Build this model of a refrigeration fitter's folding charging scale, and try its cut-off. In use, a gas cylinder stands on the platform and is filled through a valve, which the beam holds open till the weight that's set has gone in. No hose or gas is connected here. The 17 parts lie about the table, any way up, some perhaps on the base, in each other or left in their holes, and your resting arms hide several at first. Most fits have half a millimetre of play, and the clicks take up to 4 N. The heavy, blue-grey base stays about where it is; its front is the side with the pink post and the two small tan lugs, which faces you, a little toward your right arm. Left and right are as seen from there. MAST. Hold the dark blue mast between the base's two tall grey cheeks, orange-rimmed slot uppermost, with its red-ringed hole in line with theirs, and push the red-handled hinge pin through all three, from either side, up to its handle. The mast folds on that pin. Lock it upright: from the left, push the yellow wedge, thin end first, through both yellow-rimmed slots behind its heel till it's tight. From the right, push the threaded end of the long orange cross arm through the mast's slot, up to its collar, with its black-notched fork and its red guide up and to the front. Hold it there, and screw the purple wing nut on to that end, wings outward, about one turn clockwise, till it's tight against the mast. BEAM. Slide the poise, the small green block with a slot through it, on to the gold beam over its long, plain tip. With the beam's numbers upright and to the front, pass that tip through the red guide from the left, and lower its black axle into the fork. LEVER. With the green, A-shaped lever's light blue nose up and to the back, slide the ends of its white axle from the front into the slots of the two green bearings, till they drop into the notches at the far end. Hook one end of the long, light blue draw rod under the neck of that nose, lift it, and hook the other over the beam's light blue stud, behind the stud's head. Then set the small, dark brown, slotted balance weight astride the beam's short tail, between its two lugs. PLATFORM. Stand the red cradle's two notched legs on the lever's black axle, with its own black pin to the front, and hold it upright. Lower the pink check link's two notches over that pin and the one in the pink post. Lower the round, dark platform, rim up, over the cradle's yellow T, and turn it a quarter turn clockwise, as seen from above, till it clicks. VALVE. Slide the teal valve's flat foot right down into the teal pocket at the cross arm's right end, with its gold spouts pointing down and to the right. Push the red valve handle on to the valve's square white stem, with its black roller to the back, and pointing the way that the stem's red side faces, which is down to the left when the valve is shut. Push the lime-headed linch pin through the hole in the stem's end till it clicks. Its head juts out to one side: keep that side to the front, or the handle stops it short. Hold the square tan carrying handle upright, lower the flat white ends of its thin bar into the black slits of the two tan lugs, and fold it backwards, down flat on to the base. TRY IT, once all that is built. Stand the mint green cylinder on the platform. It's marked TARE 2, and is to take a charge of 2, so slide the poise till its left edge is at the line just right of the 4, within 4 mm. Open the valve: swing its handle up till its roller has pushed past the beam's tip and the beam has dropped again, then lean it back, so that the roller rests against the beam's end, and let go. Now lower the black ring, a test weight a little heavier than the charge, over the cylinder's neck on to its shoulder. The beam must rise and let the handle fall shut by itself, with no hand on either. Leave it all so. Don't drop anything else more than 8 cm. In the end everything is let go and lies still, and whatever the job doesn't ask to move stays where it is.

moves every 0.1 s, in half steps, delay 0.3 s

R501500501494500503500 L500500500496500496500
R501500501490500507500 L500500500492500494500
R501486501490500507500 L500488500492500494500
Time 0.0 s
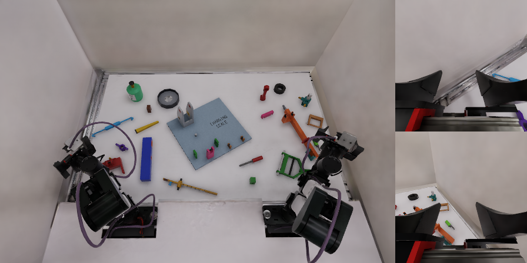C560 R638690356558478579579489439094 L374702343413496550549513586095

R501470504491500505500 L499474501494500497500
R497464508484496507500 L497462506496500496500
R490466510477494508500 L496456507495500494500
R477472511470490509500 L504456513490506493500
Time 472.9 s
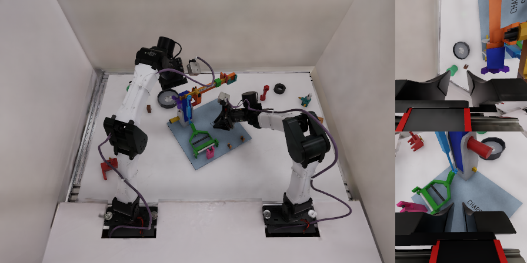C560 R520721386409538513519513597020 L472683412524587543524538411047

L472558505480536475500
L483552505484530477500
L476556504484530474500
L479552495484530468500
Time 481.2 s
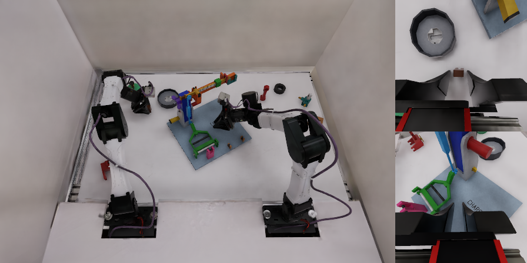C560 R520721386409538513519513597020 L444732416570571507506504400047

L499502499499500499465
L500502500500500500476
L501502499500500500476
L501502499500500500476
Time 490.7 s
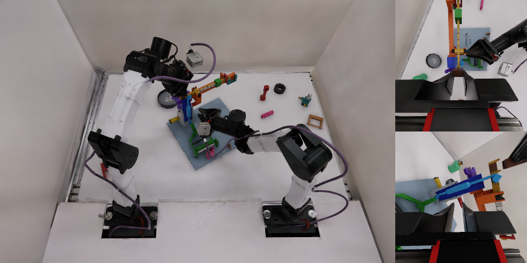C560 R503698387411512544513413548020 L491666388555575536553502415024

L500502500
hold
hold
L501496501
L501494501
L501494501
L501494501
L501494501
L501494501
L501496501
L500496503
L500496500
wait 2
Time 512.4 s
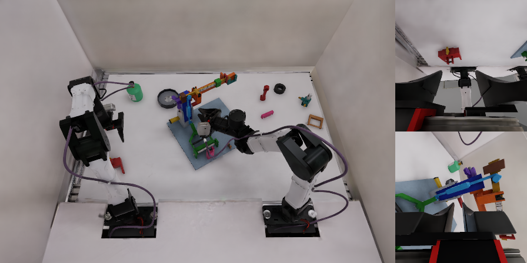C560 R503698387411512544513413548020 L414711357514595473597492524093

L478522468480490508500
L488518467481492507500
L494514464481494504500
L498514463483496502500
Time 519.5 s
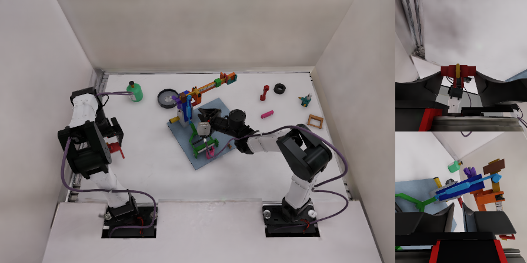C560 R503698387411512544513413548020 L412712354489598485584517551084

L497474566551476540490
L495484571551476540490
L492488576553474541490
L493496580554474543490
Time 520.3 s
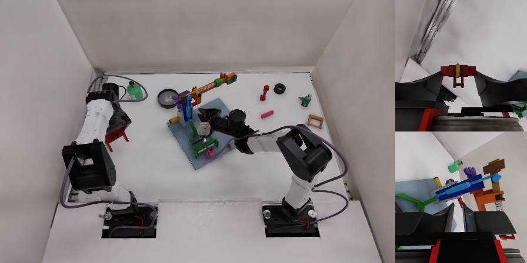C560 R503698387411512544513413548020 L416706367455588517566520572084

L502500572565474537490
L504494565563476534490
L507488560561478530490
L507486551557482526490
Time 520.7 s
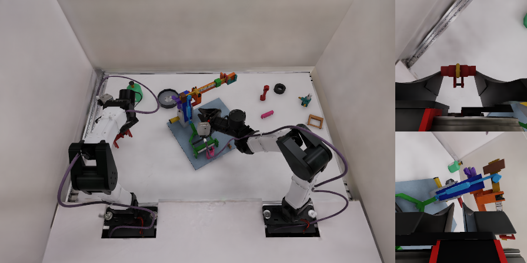C560 R503698387411512544513413548020 L419712373440574528557516580084

L509488544555484523490
L509496536546486520490
L508500531539490515490
L503496527531492512490
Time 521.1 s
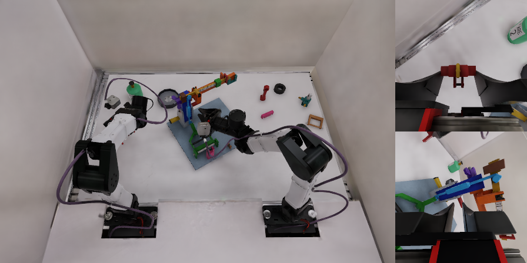C560 R503698387411512544513413548020 L421713377431563537552507585084

L495502521522492509490
L492506518515494508490
L494508514513496507490
L494512511510496507490
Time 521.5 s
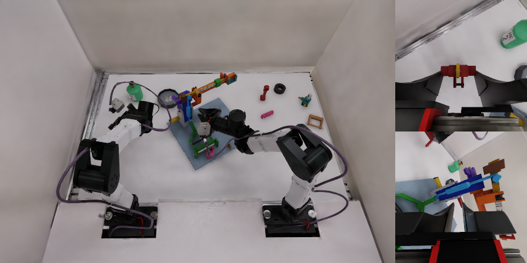C560 R503698387411512544513413548020 L423715379428555542549499587084

L494512511510496507490
L495512513510496507490
L493514510510496507490
L493510510510496507490
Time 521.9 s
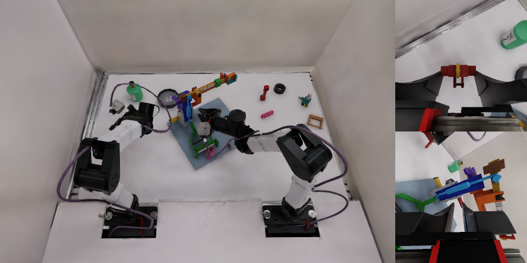C560 R503698387411512544513413548020 L423717379427555542549499587084

L494504511510496507490
L494498514510496507490
L494496514510496507490
L494494514510496507490
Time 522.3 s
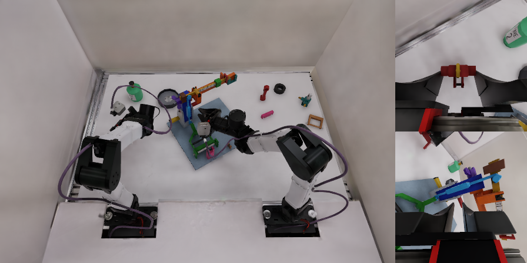C560 R503698387411512544513413548020 L423719378427555541549500587084

L494494514510496507490
L495494513510496507490
L497494508507498504490
L500496506506498503490
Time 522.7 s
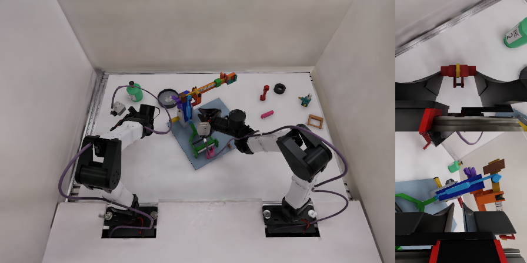C560 R503698387411512544513413548020 L422720379427554541549500587084

hold
hold
L503504497
L502504496
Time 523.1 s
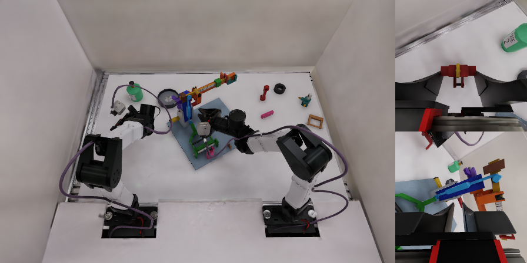C560 R503698387411512544513413548020 L422719380424550542547497588084

L500504497
hold
hold
L500504497
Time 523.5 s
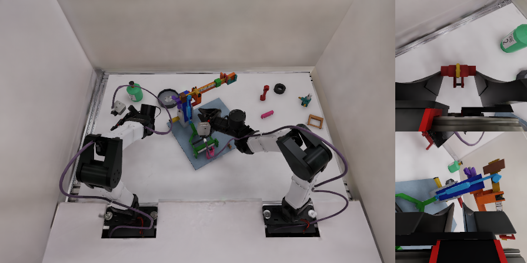C560 R503698387411512544513413548020 L422719380424550542547497588084

L501506499
L500510497
L501512499
L501512499
L503510503501502499490
L503508506
L503508506
L504508504
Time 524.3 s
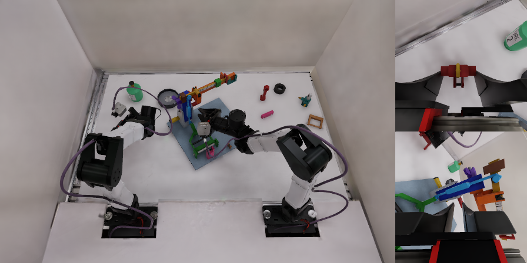C560 R503698387411512544513413548020 L422721379424550541547499588084

L504508504
L506508503
L506508503
L506508503
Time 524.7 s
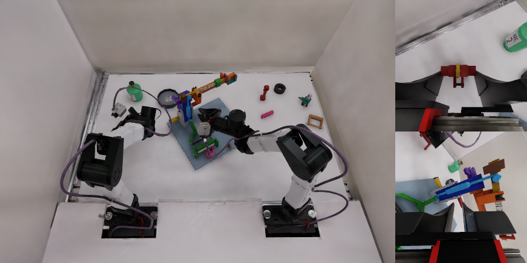C560 R503698387411512544513413548020 L421721379424549542547498588084

L506508503
L500500500500500500490
hold
hold
hold
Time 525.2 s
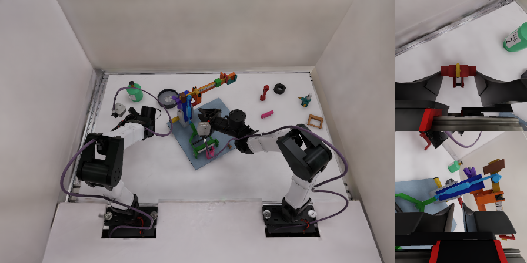C560 R503698387411512544513413548020 L421721379424549542547498588084

L500500500500500500514
L500500500500500500511
L500500500500500500511
hold
hold
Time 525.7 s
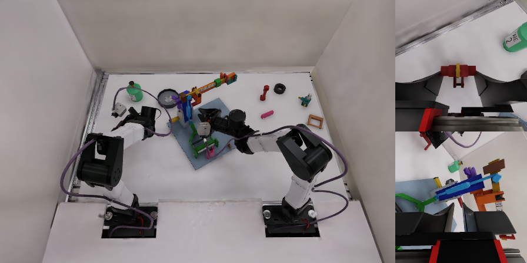C560 R503698387411512544513413548020 L421721380424549542547498588092

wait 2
L507490493
L513484488500498500500
L519482477497496500500
L518478469496494501500
L511472476499494501500
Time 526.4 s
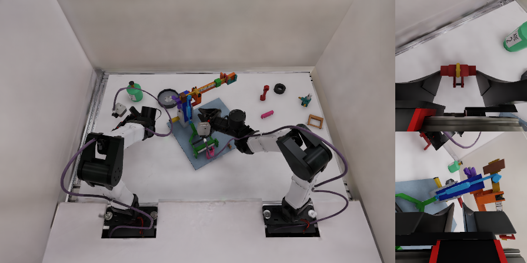C560 R503698387411512544513413548020 L422722379424549542547498588093

L510462488503494503500
L509458495507496504500
L511458500508498503500
L510458502510498505500
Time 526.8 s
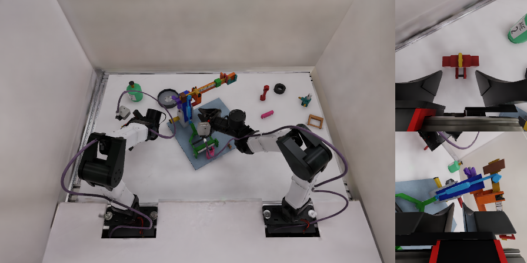C560 R503698387411512544513413548020 L426723375425552540547501588093

L507458502510496505500
L508458503510496505500
L507458504510498505500
L501462504507498504500
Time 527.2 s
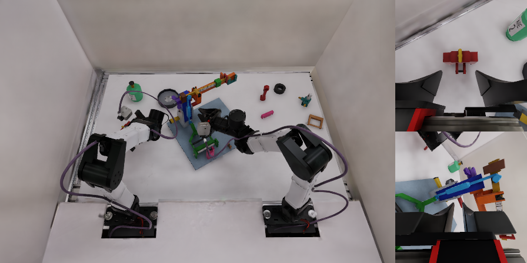C560 R503698387411512544513413548020 L428722374425552541548501588093

L496464504507496504500
L493466504507496504500
L493466507507496504500
L493466507507496504500
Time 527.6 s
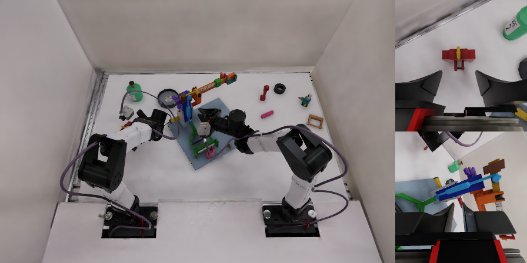C560 R503698387411512544513413548020 L430720374425552541548500587093

L493468507507496504500
L494470505507498504500
L493480501504498504500
L496492498
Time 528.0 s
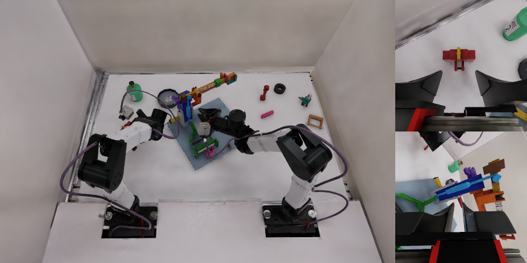C560 R503698387411512544513413548020 L430719375425551541548499588093

hold
hold
L501504501
L501504501
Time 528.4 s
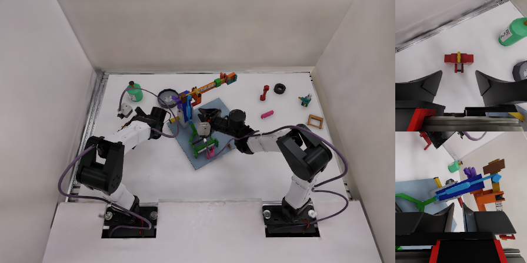C560 R503698387411512544513413548020 L429716375423549542547498588093

L501504501
L501504501
L500506500
L500504500
L501504501
L500504500
L500504500
L500504500
L500504500
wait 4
R508502506490506501518 L498496480489510491460
R517504515479512501518 L494492462476520484460
R518504516474516502513 L489472442474532475467
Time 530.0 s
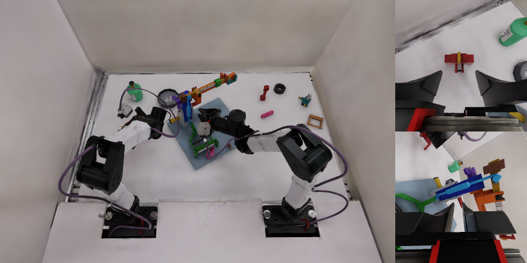C560 R503698387411512544513413548020 L429716375423549542547498588093

R518496516473516503500 L484454427475538471494
R514484515480514505500 L491466437479534478500
R517474515481514507500 L498474439481540482500
R518474516481516507500 L502488438481546485500
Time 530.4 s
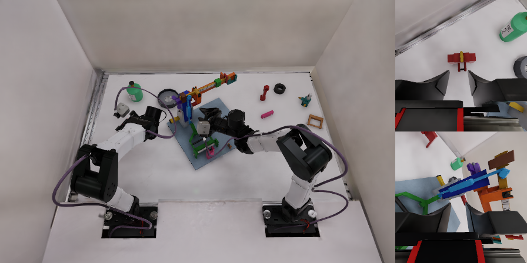C560 R504702387413516546513417554038 L428712371430556545553498585051

R522476518477518508500 L502486432486552488500
R525478518474520508500 L503472436498554489500
R526482516471522508500 L512472445506560495500
R528484515471522508500 L517484448507564502500
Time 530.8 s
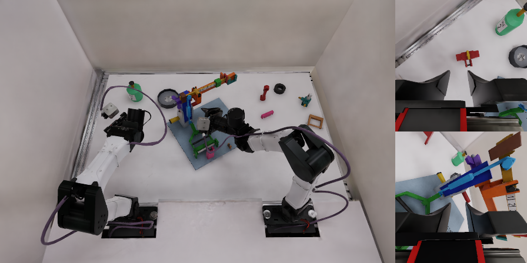C560 R505703388415521549517423561038 L426704364443563553564494576050

R532486514467526509500 L520496454508566509500
R536490512464528509500 L525496465511568514500
R542490513460534510500 L528496477514568520500
R546488511457538510500 L530496488515570524500
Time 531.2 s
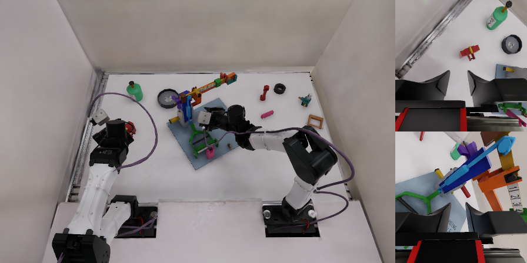C560 R508703390420526554523431569038 L424698354457560568579487561050

R549488509456540511500 L533504500509570527500
R551488507456542511500 L532508508506570527500
R554490504456544511500 L532508522501572527500
R554492502457544513500 L527508529498572524500
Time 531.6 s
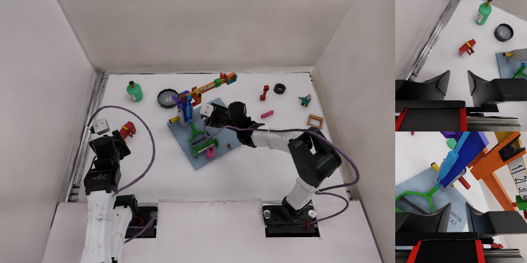C560 R514705391427535559535445576038 L424696347470551581592492539050

R555492497457546513500 L526512536497574520500
R557492493460548513500 L524520540497576514500
R557492490461548512500 L520516544504578510500
R557490488463550513500 L518510549511580506500
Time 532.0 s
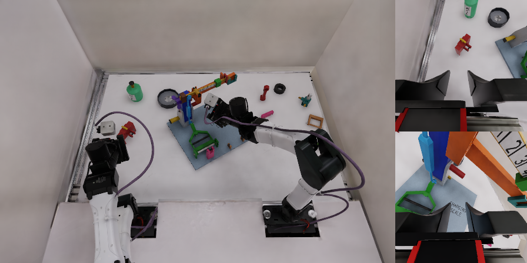C560 R520706391438545564551462577038 L425699348486553584599503515050

R558490486464550512500 L511504550521578502500
R557488485467550512500 L507498551531576498500
R544486489476538509500 L510480546534562498500
R533480494486530508500 L507474537534546498500
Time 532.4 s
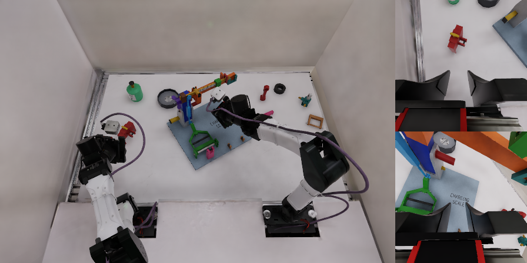C560 R527707390450555566568478570038 L424708351507562578599504488050

R523476498493522507500 L508470531530532499500
R518472502496516507500 L502472526526524498500
R515466505498514507500 L497482520520516495500
R514464506500512506500 L498484516519514493500
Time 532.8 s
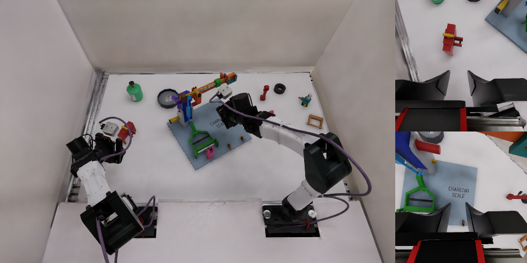C560 R532708388460563567579487560038 L422714354526559576595499469050

R513464505503512506500 L498482516517512495500
R513466505503510506500 L501484516516512493500
R513466505503510506500 L501484516516512493500
R511468506503508506500 L501480516517512495500
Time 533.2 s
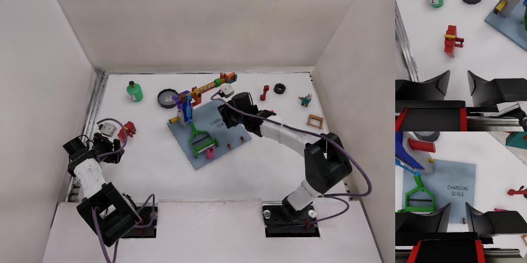C560 R534708387462564567582490556038 L420715355529557577594498466050

R510470505503508503500 L504476516519512496500
R508468506504506504500 L508472517517512498500
R505468506504506504500 L511470517517512498500
R505468506504506504500 L509470516517512498500
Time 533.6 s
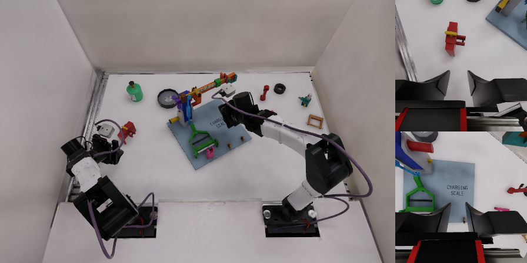C560 R535708387463565567583491555038 L419717355530557577594496466050

R504472504504504504500 L511472514517510498500
R504480504 L510476513514510498500
R504496502 L510482510510508496500
R501504499 L507488504506504497500
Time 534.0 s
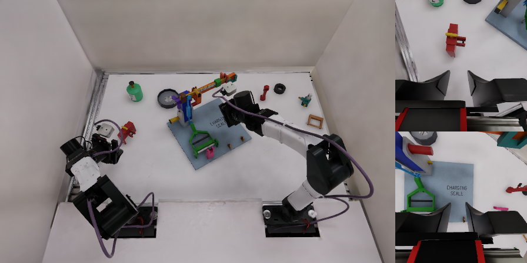C560 R535704388463563569584491553038 L419716356532555578593497464050

R499508499 L504494502
R499506499
R497506500
R497506500
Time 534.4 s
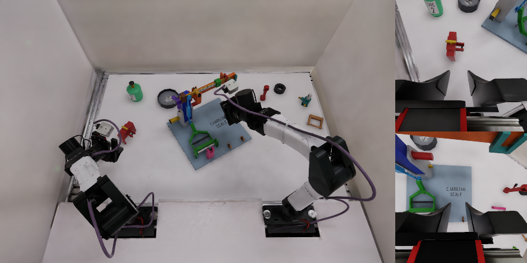C560 R536703388464562569585492552038 L420713357535551579592498461050

R499506499
R497506500
R499506499
R497506500
R499506499
R500506500
R500504500 L500504497
R500506500 L500504497
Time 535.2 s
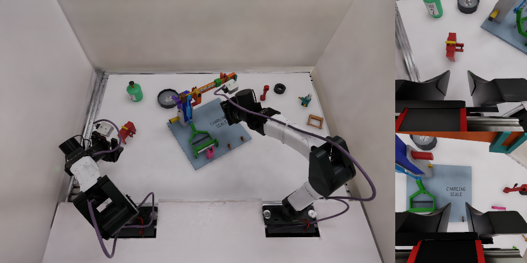C560 R536703388464562569585492552038 L420713357535550579592498460050

R500506500 L500504497
R500504500 L500504497
R500504500 L500504497
R499504499 L500504497
R499504499 L500504497
L501504499
R516508493492514500500 L494502505513510499500
R532514487483530502500 L487502512528518498500
R544518483474544502500 L465512522544522494500
R551520482470552503500 L454518530557524490500
R554512490472556505500 L475524535544520491500
R558510495474560505500 L503526538531516495500
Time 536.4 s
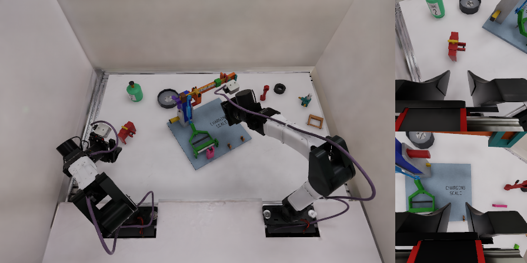C560 R538705387469566568589494546038 L416715357536546581592497460050

R559508499476562504500 L519502532524516502500
R558510500477564502500 L518486525521514499500
R556510504480566502500 L509480516517510498500
R556512507482566501500 L510486510513508496500
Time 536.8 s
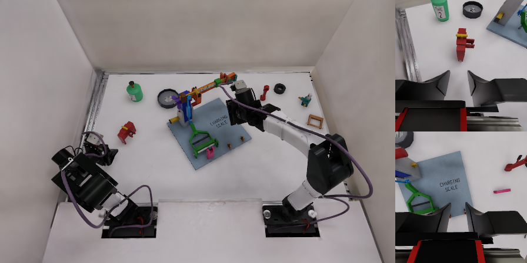C560 R543707386482573566597500526038 L412722360541534585591497458050

R558512509484566501500 L513490507509508495500
R559512510486568500500 L513492505506508495500
R560512512489568497500 L514494503506506495500
R560512512490568495500 L511496503504506496500
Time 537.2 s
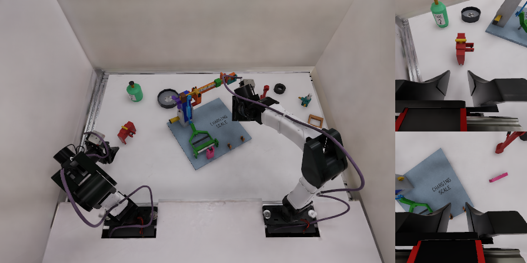C560 R548708388498578562600504498038 L412720362542530585589501455050

R563512512493568493500 L508496503503504497500
R565512510495568491500 L507500502
R568512510498568489500 L504500502
R570514511499568487500
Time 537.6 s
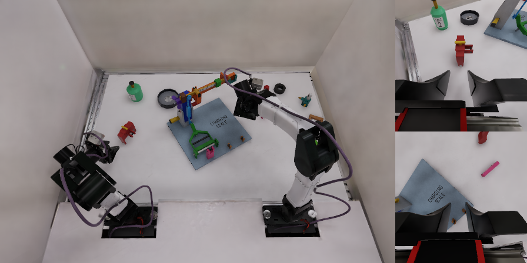C560 R553711392515581556595504469038 L413719362544528585589501454050

R573514508502568484500
R575514506503566483500
R575514506506564480500
R576512505508564479500
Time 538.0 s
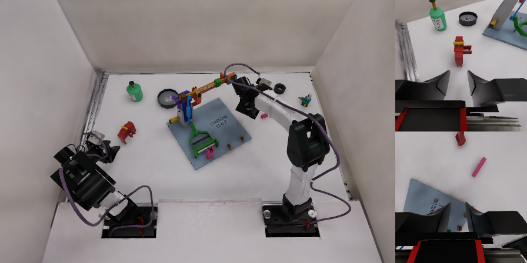C560 R559714396532582549582502443038 L413719362545527585588500453050

R576508511512560478500
R573506513513554479500
R561498506512540481500
R554500502506528483500
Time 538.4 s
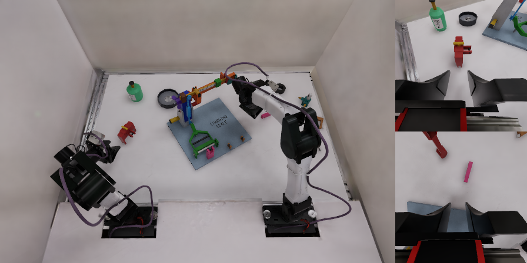C560 R566718399548578540563501422038 L414719362546527585588500453050

R548502496502518484500
R544504497500514486500
R541506497499510487500
R537508495499508487500
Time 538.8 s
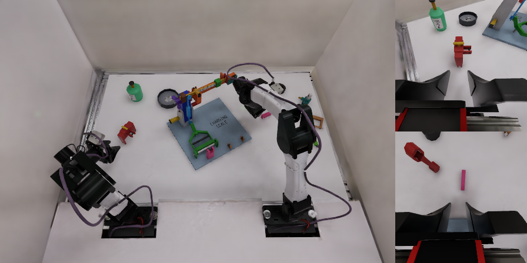C560 R572721402557574534548504412038 L414719362546527585588500453050

R534510495498508489500
R534512493496508487500
R533510488493506487500
R530502488493506487500
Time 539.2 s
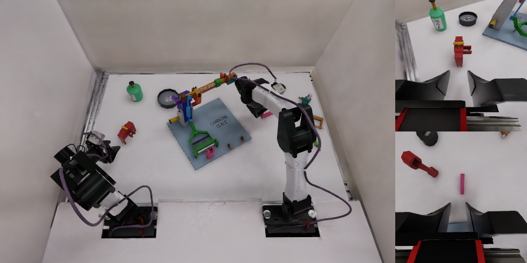C560 R574722404559574534545505411038 L414719362546527585588500453050

R527494488496504487500
R526492487496504487500
R526494487496504487500
R524494488496504487500
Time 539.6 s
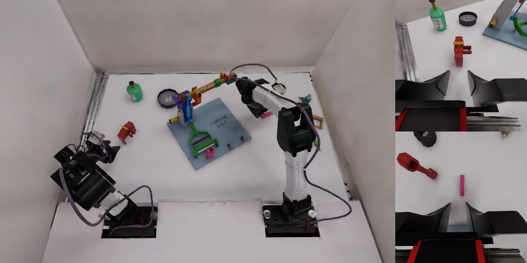C560 R575723404559574533544504410038 L414719362546527585588500453050

R524494488495504489500
R524494488495504489500
R523494487496504490500
R517496489496502493500
R509498492497502494500
R503498494
R500500497
